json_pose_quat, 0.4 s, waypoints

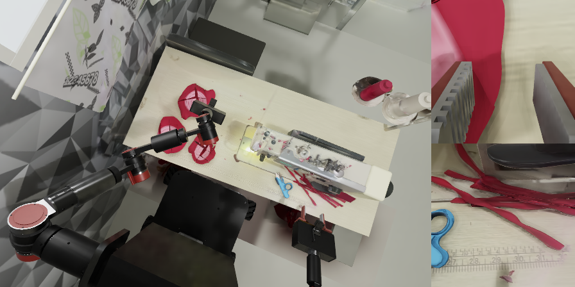R 316 -403 139, 78 1 -63, 0 -100 -1, 70. L 574 150 50, 37 9 -92, -1 -99 -10, 26. Camera 313 15 1044, 12 5 -99, 39 -92 0
{"right": {"position": [0.316, -0.403, 0.139], "rotation": [0.004, -0.902, -0.001, -0.432], "gripper": 0.070}, "left": {"position": [0.574, 0.150, 0.050], "rotation": [0.049, -0.981, 0.013, -0.189], "gripper": 0.026}}

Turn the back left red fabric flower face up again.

{"left": {"position": [0.563, 0.164, 0.072], "rotation": [0.052, -0.980, 0.015, -0.193], "gripper": 0.057}}
